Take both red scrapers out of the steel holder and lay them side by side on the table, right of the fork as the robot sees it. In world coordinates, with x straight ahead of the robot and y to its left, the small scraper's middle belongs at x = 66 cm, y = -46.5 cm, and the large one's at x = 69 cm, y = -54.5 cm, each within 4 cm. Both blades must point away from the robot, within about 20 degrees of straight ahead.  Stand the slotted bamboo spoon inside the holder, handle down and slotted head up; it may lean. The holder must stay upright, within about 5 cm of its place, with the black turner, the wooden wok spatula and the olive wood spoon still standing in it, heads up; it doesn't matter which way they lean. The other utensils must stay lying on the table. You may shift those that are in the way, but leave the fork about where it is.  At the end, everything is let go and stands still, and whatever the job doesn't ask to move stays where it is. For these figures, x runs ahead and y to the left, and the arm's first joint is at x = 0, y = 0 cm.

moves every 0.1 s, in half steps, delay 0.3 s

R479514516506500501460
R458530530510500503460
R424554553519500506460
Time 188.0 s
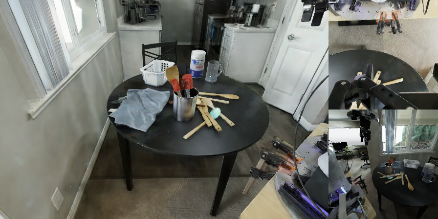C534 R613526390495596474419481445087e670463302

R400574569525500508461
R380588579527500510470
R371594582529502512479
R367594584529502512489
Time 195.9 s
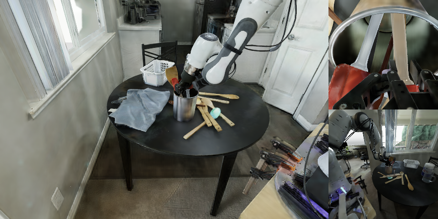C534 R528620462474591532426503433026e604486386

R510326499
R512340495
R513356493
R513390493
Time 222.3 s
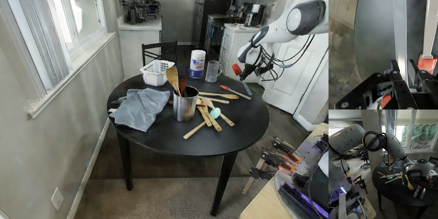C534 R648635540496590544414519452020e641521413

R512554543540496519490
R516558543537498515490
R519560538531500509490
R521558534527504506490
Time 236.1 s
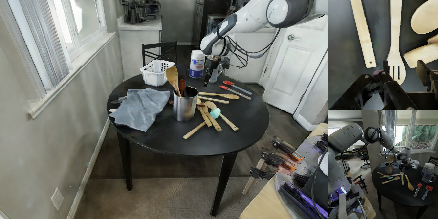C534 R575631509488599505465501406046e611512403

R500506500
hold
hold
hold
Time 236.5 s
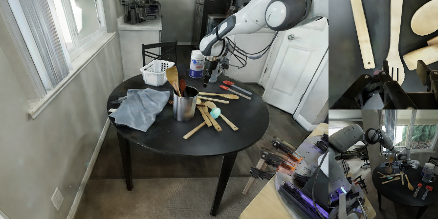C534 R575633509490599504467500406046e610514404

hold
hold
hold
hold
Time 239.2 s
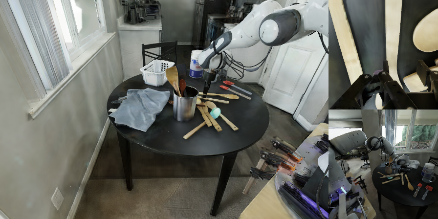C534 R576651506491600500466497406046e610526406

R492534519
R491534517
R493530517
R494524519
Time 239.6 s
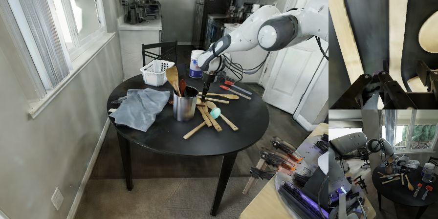C534 R575653507491600501466498406046e610530407

R494520519
R492516519
R491516517
R491516517
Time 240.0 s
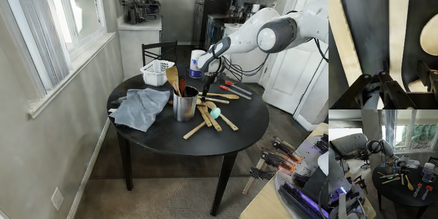C534 R575655507491600501466498406046e611532407

R493516515
R495514512
R497508510
R499502506
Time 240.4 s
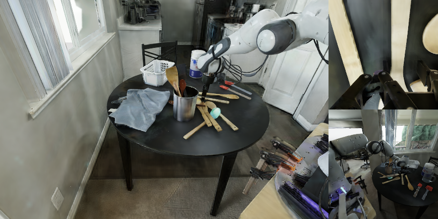C534 R574656508491600502466499406046e611533407

R500500500
hold
hold
hold
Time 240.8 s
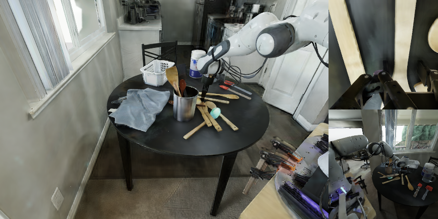C534 R574658509490599503466500406046e611535407

hold
R502496496498500500460
R502494496498500500460
R502494496498500500460
R503492494498500498466
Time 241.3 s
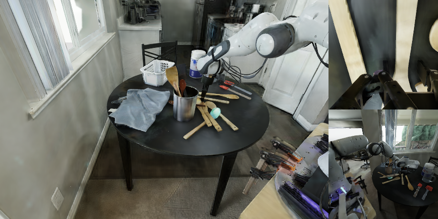C534 R574658510490599504466500406045e611536407

R507486489498500498475
R507486489498500498478
R507462487501500506478
R507436487503500516478
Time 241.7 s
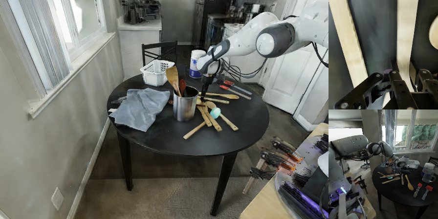C534 R573657510490599504466500406022e611535407

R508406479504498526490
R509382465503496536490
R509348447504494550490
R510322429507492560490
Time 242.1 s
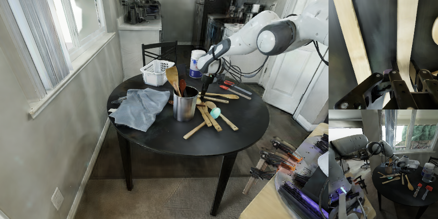C534 R573655511487599507465502406022e612532407

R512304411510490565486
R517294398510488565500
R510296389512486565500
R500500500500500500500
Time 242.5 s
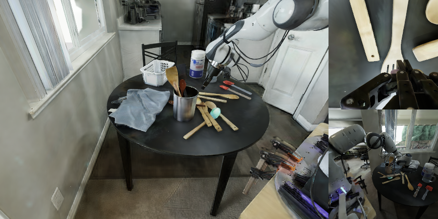C534 R572636513461591513464498407002e623515408

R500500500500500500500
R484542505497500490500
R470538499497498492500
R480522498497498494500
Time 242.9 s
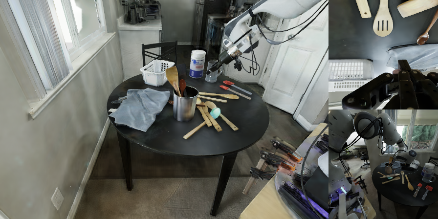C534 R575612509437576518466494406000e642497405

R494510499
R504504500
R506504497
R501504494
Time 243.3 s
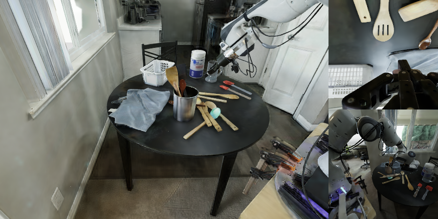C534 R572616510439578517466494406000e638500406

R497502490
R495500490
R497498492
R499496494
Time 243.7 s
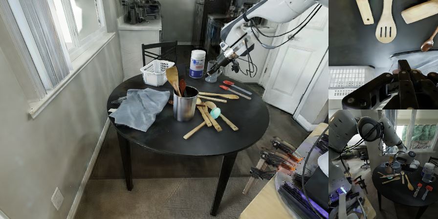C534 R573617511441579517466495406000e638501407

R502494496
R502494498
R502494498
R502496498
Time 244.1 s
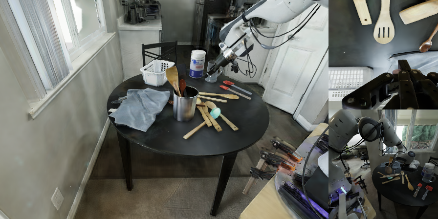C534 R572617510441579516466494406000e637501407

R502496498
R502498498
hold
hold
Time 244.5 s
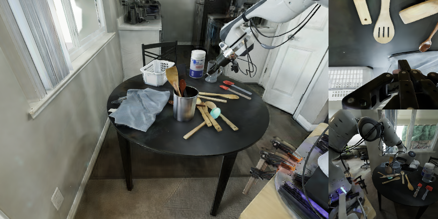C534 R572617510441579516466494406000e637500406

R502500496
R500518498497500488540
R500536500494500476540
R497562506490500455537
R487580513487502441528
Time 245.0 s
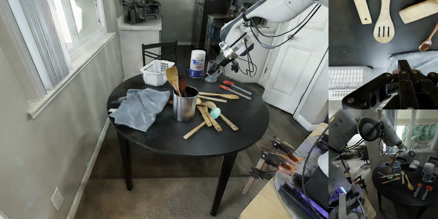C534 R572617510441579516466494406001e636500406

R476588522486502437520
R470594529489502439511
R475588532494500450500
R483578536497500462500
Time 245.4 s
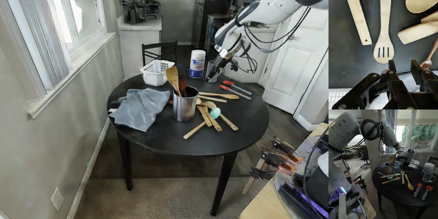C534 R575624508460591509465494407033e627503406

R489558533498498478500
R493540531501498490500
R492526527
R490518519
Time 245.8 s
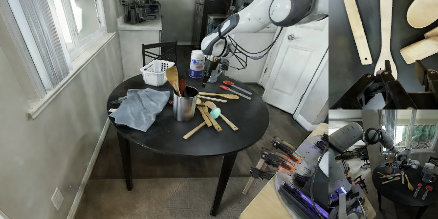C534 R573633509485599504463498407040e613513405

R485516513
R483516510
R485514509
R487510507
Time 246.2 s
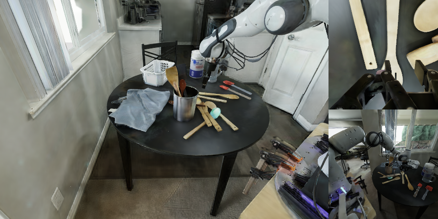C534 R574635511488599503463499407040e612518406

R488506505
R492500503
R496496500
R500496498
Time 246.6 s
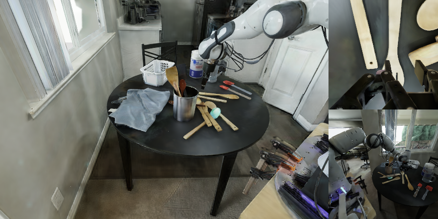C534 R572637512488599504464499407040e612521406

R502496498
R502498496
R504498496
R504498496
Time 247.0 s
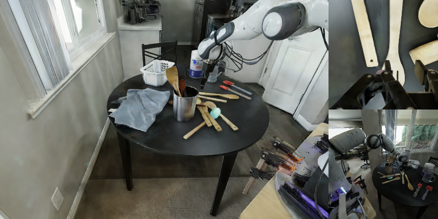C534 R571638512487599504464500407040e612522406

R504498496
R504498496
R504498496
R504498496
R502498496
R502498496
R502498496
R502498496
R500496498
R500496498
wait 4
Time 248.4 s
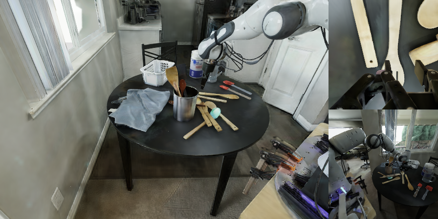C534 R572637512487599504464499407040e612521406

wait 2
R503526506
R505550508502502502500
R505568512
R501578516504502504500
R496568522506502503500
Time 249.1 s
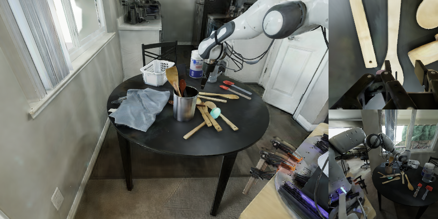C534 R572638511487599504464499407040e612521406

R488560529508500503500
R483550532508500503500
R481542532508500503500
R483534532508500503500
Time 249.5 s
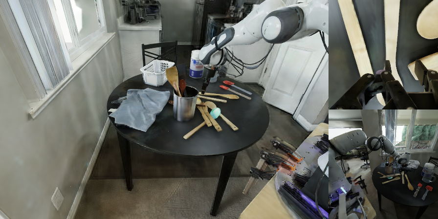C534 R574646510487599502463497407040e613525407

R486532529508500503500
R488532529506500503500
R490530527506500503500
R490532525506500501500
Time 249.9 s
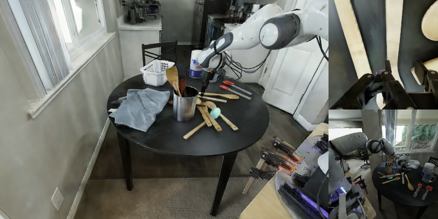C534 R573650510487599502463497407040e613530408

R492534523506500501500
R490530521506500501500
R492526521
R492520521506500501500
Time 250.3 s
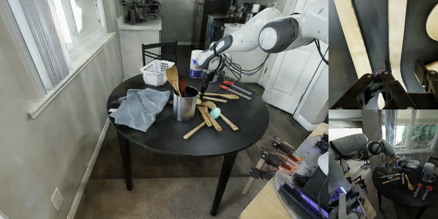C534 R572653511486599503463498407040e613533408

R492516521506502501500
R492514521
R492514521
R492512521
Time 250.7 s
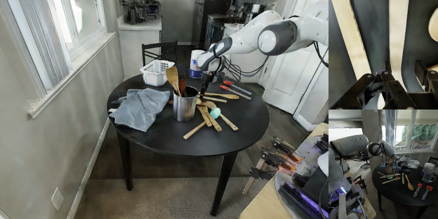C534 R572654511486599503463498407040e613535408

R492506521
R492496519
R495492514
R499494508
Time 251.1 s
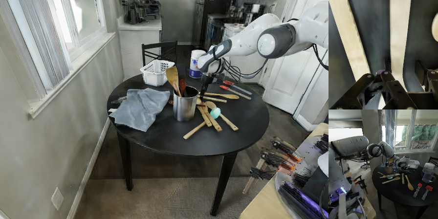C534 R572657512486599503463498407040e613538408

R500496502
R502496500
R502498498
R502498498
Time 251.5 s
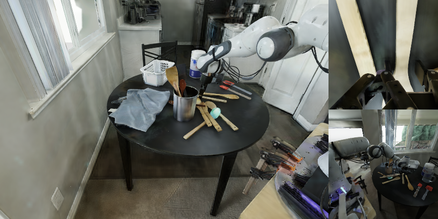C534 R571657514485599506463500407040e613540408

R502498496
R500498496
R500498496
R500498496
R500498496
R500498496
R500498496
R500498496
R502498496
R502498496
R502498496
R502498496
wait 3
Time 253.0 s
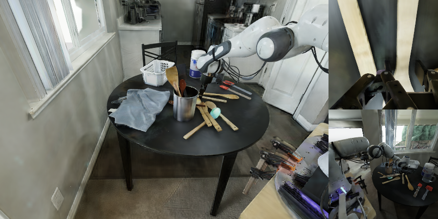C534 R571657514486599506463500407040e613540408

hold
hold
hold
hold
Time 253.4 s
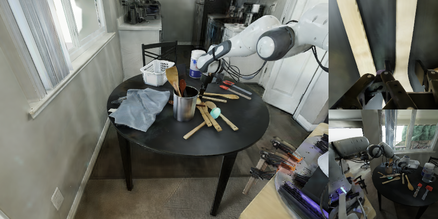C534 R571656514486599506463500407040e613539408

hold
R498502502
R498504502
R498504502500498500460
R498504502500498500460
R498504502500498500463
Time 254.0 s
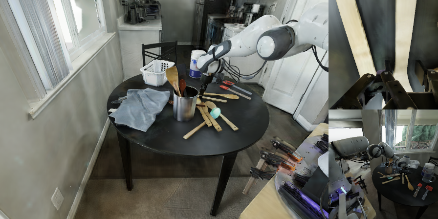C534 R571656513486599506462500407040e613539408

R498504502500498500472
R498504502500498500478
R498504502500498500479
R498504502500498500479
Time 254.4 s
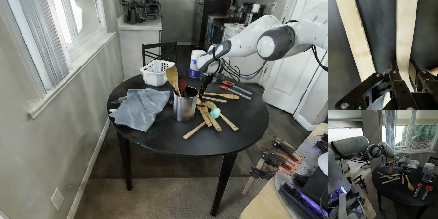C534 R571656513486599506463500407021e613539408

R498504502
R498504502
R500504502
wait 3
R502478500503500508490
R502452498505500516490
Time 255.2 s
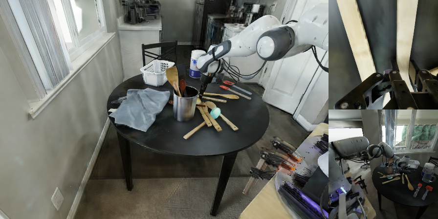C534 R571656514486599506463500407021e613539408

R501420494506500528490
R502394482507500536490
R505354461508498547490
R505324441511496557490
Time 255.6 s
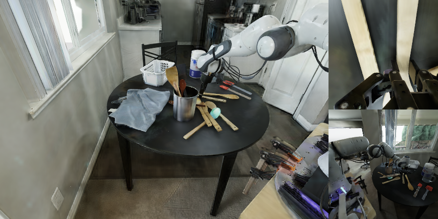C534 R571655515483598508464501407021e614537408

R505300421512494563490
R506288405514492567490
R503286393514490565490
R498292386516488563490
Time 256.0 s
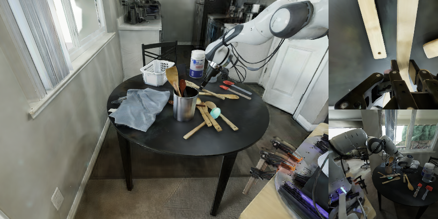C534 R570639518458590514463497407021e625522410

R479308375515488557490
R458322369515488553490
R430338360512486547490
R411352357510486543490
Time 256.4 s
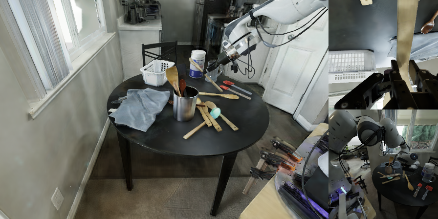C534 R570608512426565520467491406021e647502407

R397366354507484540490
R389376355507484538490
R375406356505478532490
R363432357504474526490
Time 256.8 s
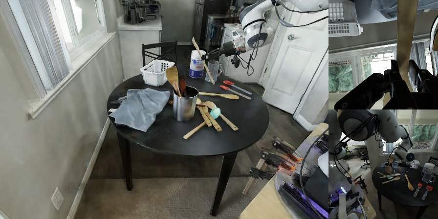C534 R560582501410537521473489405021e662493401

R360468366502470520490
R359494378501470516490
R383508400499474510490
R407510424499480506490
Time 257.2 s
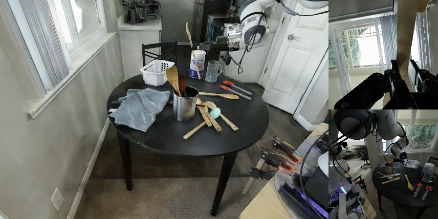C534 R542565486403518514483487402021e665491399

R443504451500488504490
R473500468502492500490
R490500475502494498490
R494498474502494498490
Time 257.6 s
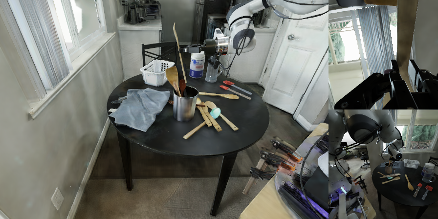C534 R525566474401511503495485401021e660495402

R493500470502494498490
R493502468502494496490
R493504470502494496490
R496504472502494496490
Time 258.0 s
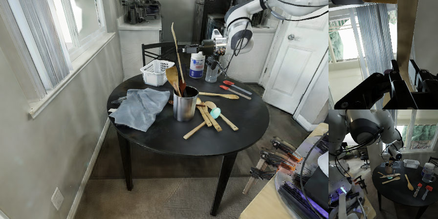C534 R523565474400509503496485401021e659497403

R498504478502496496490
R501502486501498494490
R503500494
R506498497
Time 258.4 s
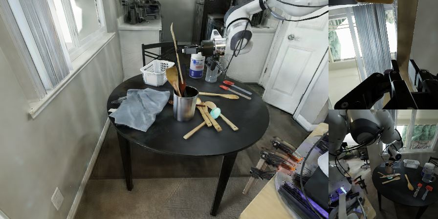C534 R522566471400509501498486401021e659497403

R504500502
R504502502
R502502502
hold
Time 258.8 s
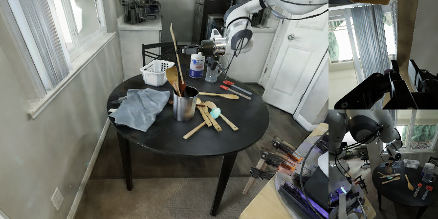C534 R522565470401511500499487401021e658495403

hold
hold
hold
hold
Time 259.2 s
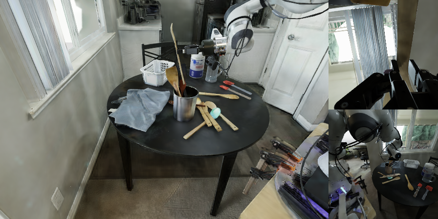C534 R523566470401512500498487401021e658494402

hold
hold
hold
hold
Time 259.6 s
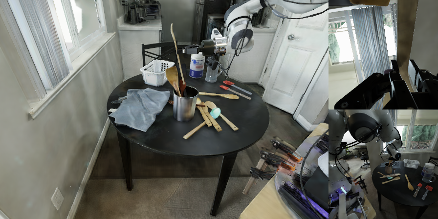C534 R523566470401512500498486401021e658494402

hold
R506526495
R515554487
R525588482
R528614479
R530626481
R527628482503500508490
R523622482505498508490
R518614480505498510490
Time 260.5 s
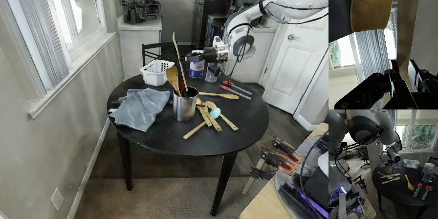C534 R527577467401514501497485401021e659497404

R515600485507496509490
R509588489507496509490
R503570494507496507490
R499558494507494507490
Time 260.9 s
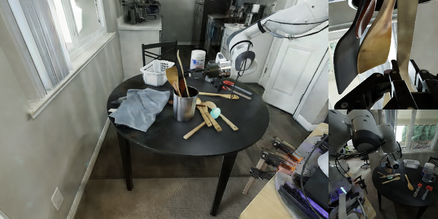C534 R533596464401515502496483401021e662506407

R497548494509494507490
R497544494508494505490e505556512
R494534497508494505490e505548510
R494526497508494505490
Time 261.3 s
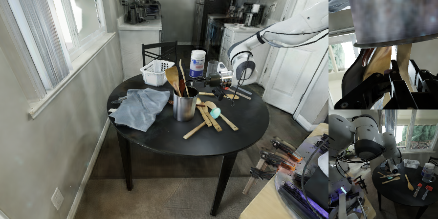C534 R536606463401513502495483402021e663513409

R494520499506496505490
R496516498506496503490
R496512496506496503490
R496512496508496503490
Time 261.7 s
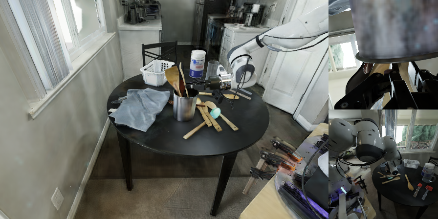C534 R536610463401513502496483402021e663516410

R496510498506496503517
R496506500504498504517
R496502500502500504516
R496498500500500504509
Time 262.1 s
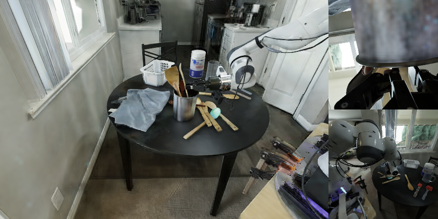C534 R536611462401513501497485401021e663518410

R498494498
R498492498
R500494498
R500496498
